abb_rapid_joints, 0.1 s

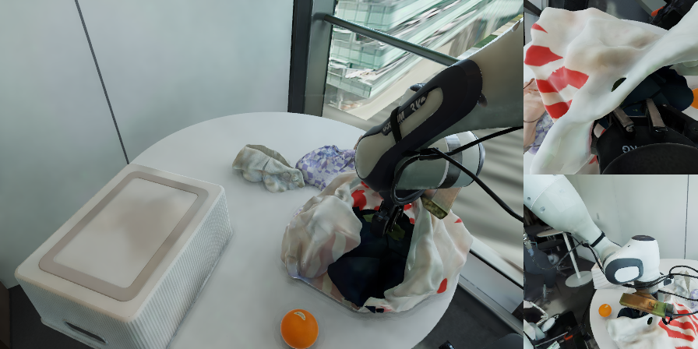R joints 16 9 -27 -142 8 150 -48, 462 -92 111, -1 0 -100, -50 87 1, 53. Camera 77 340 706, 72 -27 -64, -35 -94 0
MoveAbsJ [16.3,8.7,-26.9,-142.3,8.5,149.8,-48.3], vmax, fine, tool0;
g_MoveTo 53.2;

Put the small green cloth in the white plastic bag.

MoveAbsJ [16.0,11.1,-26.2,-142.2,10.8,151.9,-50.1], vmax, fine, tool0;
g_MoveTo 14.7;
